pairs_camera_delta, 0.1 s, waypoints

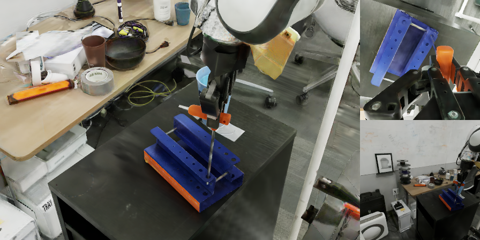R 62 -3 793, -7 80 60, -39 53 -75, 19. Camera 735, 0 -76 -65

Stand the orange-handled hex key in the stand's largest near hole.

position x=-2 y=+9 z=+5 rotation rx=-0.5 ry=+0.1 rz=+0.0 grip=-18
